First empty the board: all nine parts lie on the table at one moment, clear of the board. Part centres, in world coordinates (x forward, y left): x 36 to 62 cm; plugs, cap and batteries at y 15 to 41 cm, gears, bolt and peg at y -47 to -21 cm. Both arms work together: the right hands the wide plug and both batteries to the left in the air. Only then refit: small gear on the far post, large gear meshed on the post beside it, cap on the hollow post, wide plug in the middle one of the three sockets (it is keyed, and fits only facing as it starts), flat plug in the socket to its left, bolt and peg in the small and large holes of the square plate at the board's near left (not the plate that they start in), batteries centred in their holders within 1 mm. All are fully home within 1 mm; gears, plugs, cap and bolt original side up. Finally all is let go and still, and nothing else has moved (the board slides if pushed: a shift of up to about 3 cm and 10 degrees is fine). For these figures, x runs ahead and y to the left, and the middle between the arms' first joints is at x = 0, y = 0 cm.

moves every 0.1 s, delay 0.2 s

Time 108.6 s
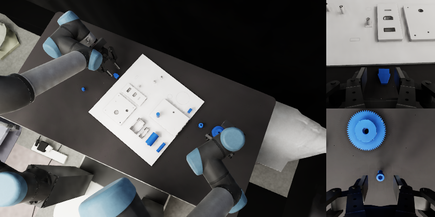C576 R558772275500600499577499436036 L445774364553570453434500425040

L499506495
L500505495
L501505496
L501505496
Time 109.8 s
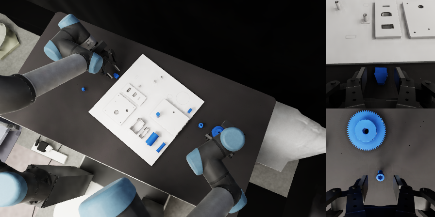C576 R558772275500600499577499436036 L445777363553571453434500425040

L501505497
L501505497
L501504497
L501503497
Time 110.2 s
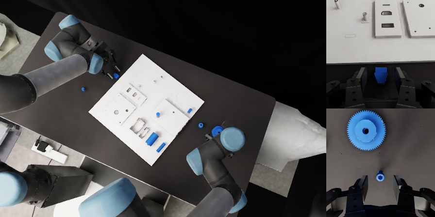C576 R558772275500600499577499436036 L445778363553571453434500425040

L501502497
L501501497
L501501498
hold
hold
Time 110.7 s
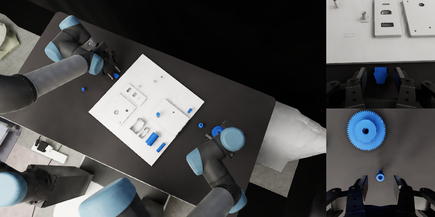C576 R558772275500600499577499436036 L445779362553571453434500425040

hold
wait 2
L500500500501500500461
L500500500501500500461
L500500500501500500461
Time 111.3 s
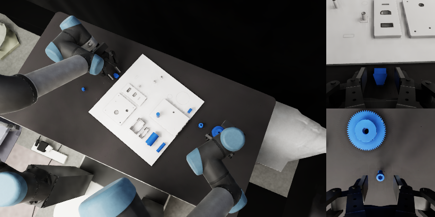C576 R558772275500600499577499436036 L445779362552571453433499425040

hold
L500499501500500500469
L500498501500500500482
L500492501500500500481
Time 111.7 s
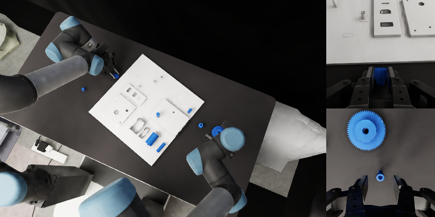C576 R558772275500600499577499436036 L445779362552571453433500425019

L500486501500500500481
L500483501
L500485501
L500489501
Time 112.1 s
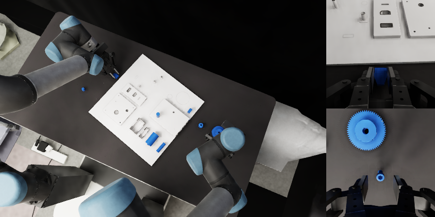C576 R558772275500600499577499436036 L445778362552571453433499425019

L500493501
L500495501
L500497501
L500498501
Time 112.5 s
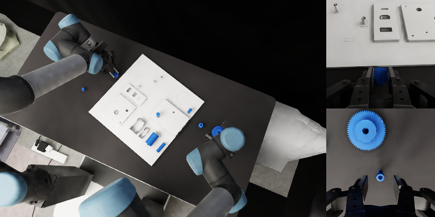C576 R558772275500600499577499436036 L445775362552571453433499425019

hold
hold
hold
hold
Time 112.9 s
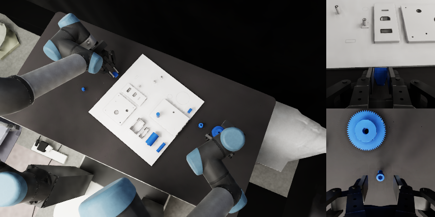C576 R558772275500600499577499436036 L445775362552572453433500425019

L498500500505500505490
L497500501510500511490
L495499501514500516490
L494499501518499520490
L494498501519499522490
L494498501520499523490
L494499501521500524490
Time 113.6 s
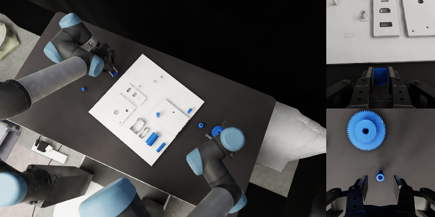C576 R558772275500600499577499436036 L444774362542583463433500425019

L493499501521500524490
L493499501521500524490
L493500501521500523490
L493500501521500523490
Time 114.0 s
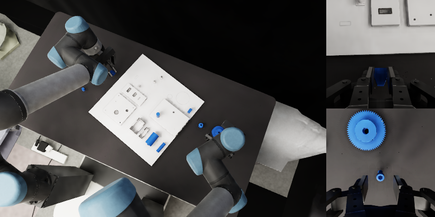C576 R558772275500600499577499436036 L442774363524595478434500425019

L493501501521500523490
L493501501521500523490
L493502501521500524490
L493502501521500524490
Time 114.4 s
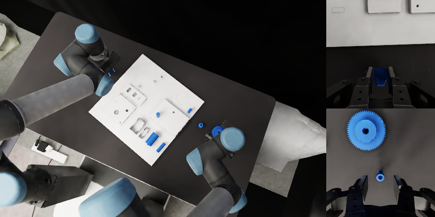C576 R558772275500600499577499436036 L441774363505600495434500425019

L493503501521500524490
L493503501521500523490
L494503501520500522490
L495503501516500518490
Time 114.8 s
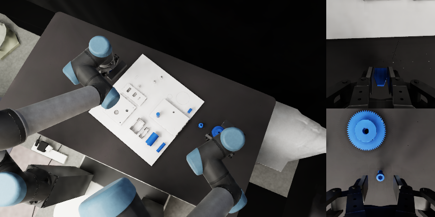C576 R558772275500600499577499436036 L439775364485598512434499425019

L495503500514500516490
L495505500513500515490
L495506500512500514490
L496506499510500512490
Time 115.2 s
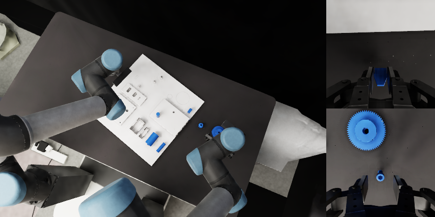C576 R558772275500600499577499436036 L438775365471592526434500425019

L496506499509500511490
L496506499508500511490
L496506499508500510490
L496506499508500511490
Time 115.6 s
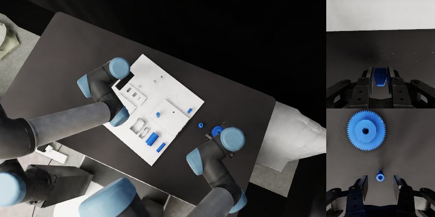C576 R558772275500600499577499436036 L437775365463586534434501425019

L496506499508500510490
L496506499508500510490
L496506499508500510490
L496506499507500510490
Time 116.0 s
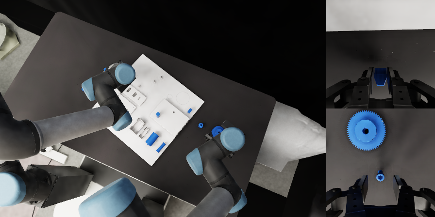C576 R558772275500600499577499436036 L436776365456581539434500425019

L496506499507500510490
L495506499507500510490
L496505499506500508490
L498504499505500506490
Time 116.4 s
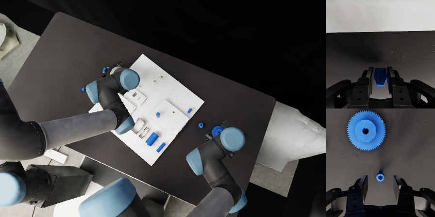C576 R558772275500600499577499436036 L435777365450575544434500425019

L499504499503500504490
L499504499
L500503499
L500503499
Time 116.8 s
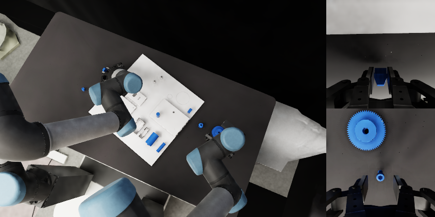C576 R558772275500600499577499436036 L435777366447571547434500425019

L500503499
L500502499
hold
hold
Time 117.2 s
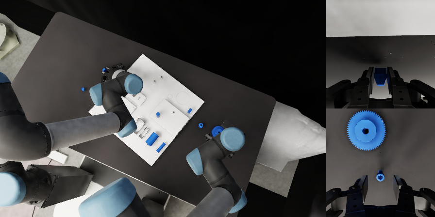C576 R558772275500600499577499436036 L434778365446570547434500425019

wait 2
L499501500498500497490
L499502500496500495490
L499501500496500495490
L499501501497500496490
L499501501498500497490
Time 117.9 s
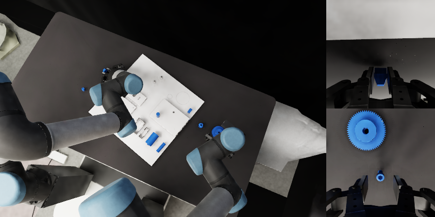C576 R558772275500600499577499436036 L435778365447572546434499425019

hold
L499501501
hold
hold
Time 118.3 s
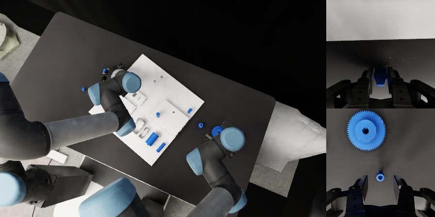C576 R558772275500600499577499436036 L435779365449573545434500425019

L498500501
L498499501
L498499501
hold
hold
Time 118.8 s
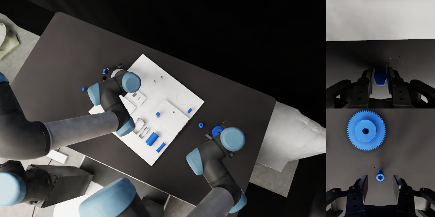C576 R558772275500600499577499436036 L435779365449574545434500425019

hold
hold
hold
L501500500500500500516
L501500500500500500516
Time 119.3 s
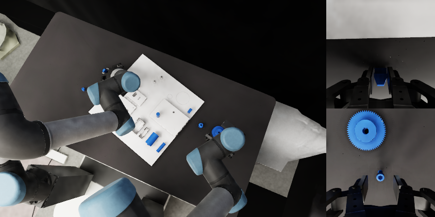C576 R558772275500600499577499436036 L434779365449574544434500425019

L501500500500500500516
L501500500500500500516
L500497500496500495516
L499494501491500490500
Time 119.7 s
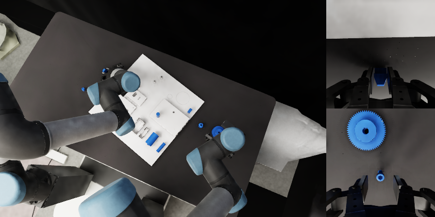C576 R558772275500600499577499436036 L434779365449574544434500425034

L499491502487500484500
L498489502484500481500
L497488503482500479500
L497488503481501478500
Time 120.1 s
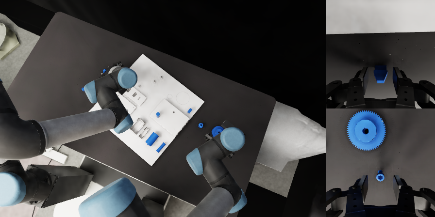C576 R558772275500600499577499436036 L434778365456581538434500425035

L497488503481501478500
L498488504481501478500
L498488504481500478500
L498488504481500478500
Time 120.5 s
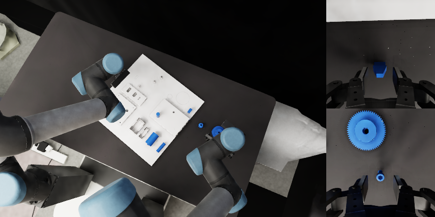C576 R558772275500600499577499436036 L433775366471593524434499425035

L498488504481500478500
L498488504481500477500
L498490503486500483500
L499493503491500488500
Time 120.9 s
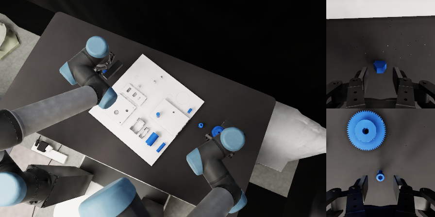C576 R558772275500600499577499436036 L433773367489599508434499425035

L499495502495500493500
L499497501498500496500
L500498501
hold
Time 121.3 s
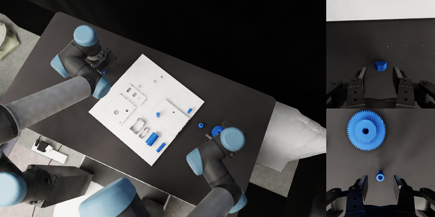C576 R558772275500600499577499436036 L432771367499600501434500425035

hold
hold
hold
hold
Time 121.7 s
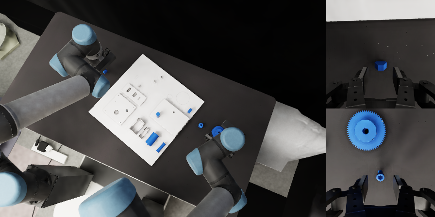C576 R558772275500600499577499436036 L432771367500600500434500425035

hold
R494499506
R480496521
R457493543
R429488564
R401484580
R415486566
R398484567
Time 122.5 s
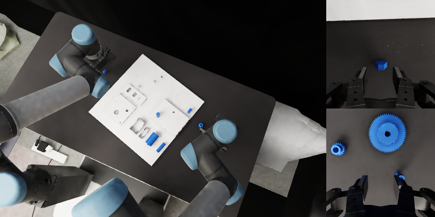C576 R547770286500600500577499436036 L432771367500600501434500425035

R386483563
R407487548
R400486544
R405487536
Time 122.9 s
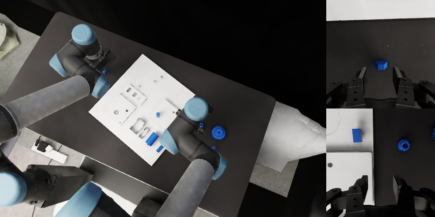C576 R522766303500600500577499436036 L432771367500600501434500425035

R419489528
R441492519
R463495511
R479498505
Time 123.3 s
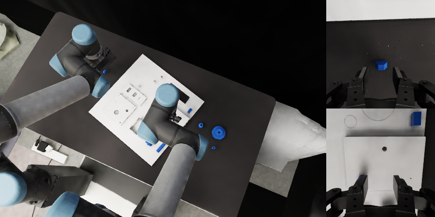C576 R502763311500600500577499436036 L432771367500600501434500425035

R489499503
R495500501
hold
R502501499
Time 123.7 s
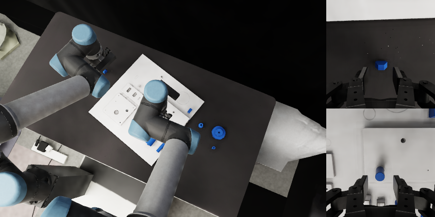C576 R496762312500600500577499436036 L432771367500600501434500425035

R503501499
R504501499
R503501499
R503501499
R502501499
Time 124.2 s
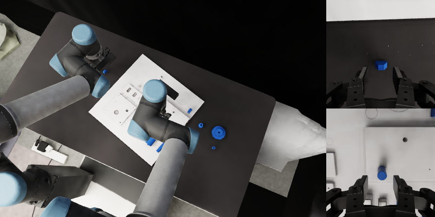C576 R496762312500600500577499436036 L432771367500600501434500425035

hold
hold
hold
hold
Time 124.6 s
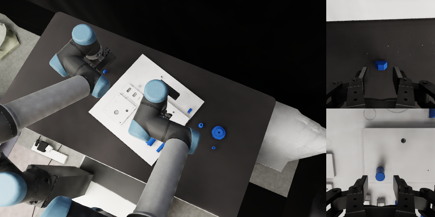C576 R497762312500600499577499436036 L432771367500600501434500425035

hold
R499511501
R499530500
R499540500
R499535499
R498525499
R499514500
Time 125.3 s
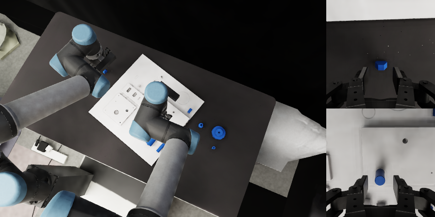C576 R497769312500600499577499436036 L432771367500600500434500425035

R499507500
R499503500
hold
hold
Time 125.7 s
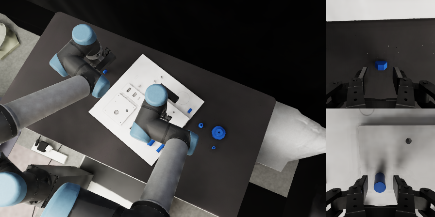C576 R497772312500600499577499436036 L432771367500600500434500425035

hold
hold
R500500500501500501464
R500500500501500501464
R500500500501500500464
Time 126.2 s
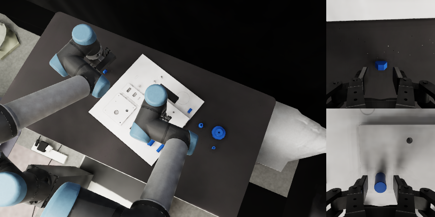C576 R496773312500600499577499436036 L432771367500600500434500425035

hold
R501499500500501500472
R501499500500501500485
R501493500500500500485
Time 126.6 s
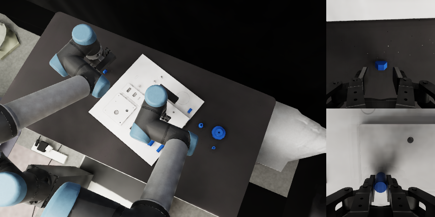C576 R496773312500600500577500436015 L432771367500600500434500425035

R501487500500500500485
R501481501
R501477501
R500475501
R500478501
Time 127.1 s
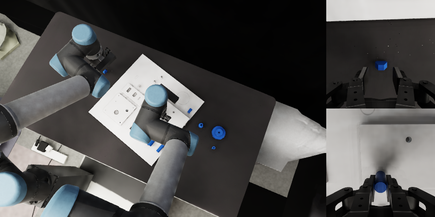C576 R496770312500600500577500436015 L432771367500600500434500425035

R500484501
R500489501
R500494501
R500496502
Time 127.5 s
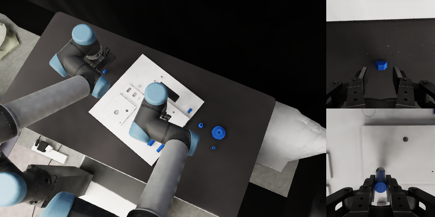C576 R496766311500600500577500436015 L432771367500600500434500425035

R501497502
R501497502
R500498501
hold
hold
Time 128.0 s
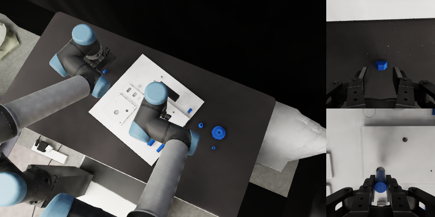C576 R496765312500600500577500436015 L432771367500600500434500425035

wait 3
R506501498
R523502490
R548504478
R576507461
R598510443
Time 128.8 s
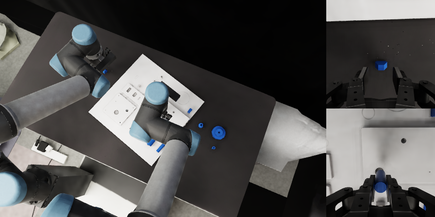C576 R499765311500600500577500436015 L432771367500600500434500425035

R613512424
R590510436
R590511424
R585512416
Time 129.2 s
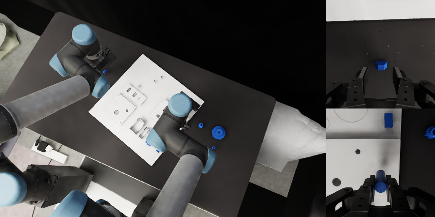C576 R523767298500600500577500436015 L432771367500600500434500425035

R583513406
R575513404
R561511412
R544509430
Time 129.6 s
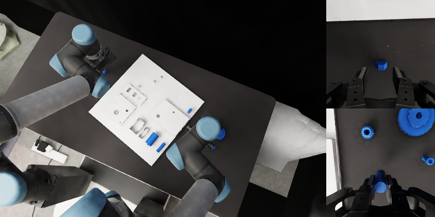C576 R543769278500600500577500436015 L432771367500600500434500425035

R527506452
R515504471
R507503484
R503502492
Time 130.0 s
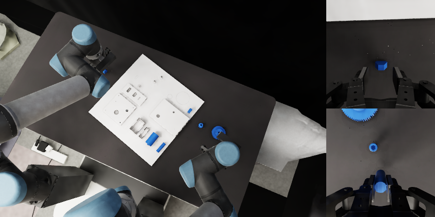C576 R553771263500600500577500436015 L432771367500600500434500425035

R501502496
R500501498
hold
hold
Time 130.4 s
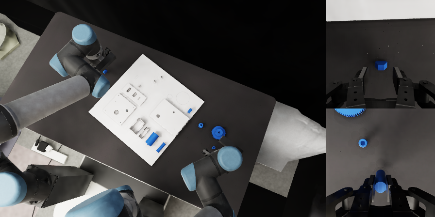C576 R554771261500600500577500436015 L432771367500600500434500425035

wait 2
R500503501
R500509501
R500512501499500501490
R500511501
R499508501
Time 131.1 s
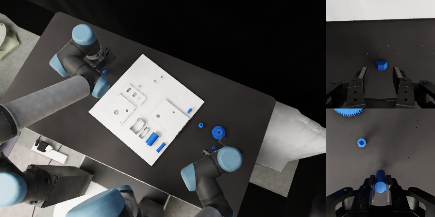C576 R554772261500600500577500436015 L432771367500600500434500425035

R499505500
R500503501
R500502501
hold
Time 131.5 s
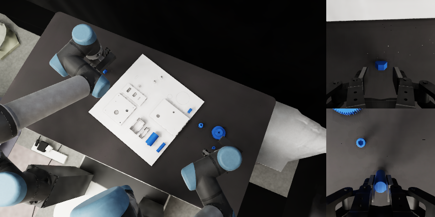C576 R554774261499600499577500436015 L432771367500600501434500425035

hold
hold
R501500500500500500514
R501500500500500500509
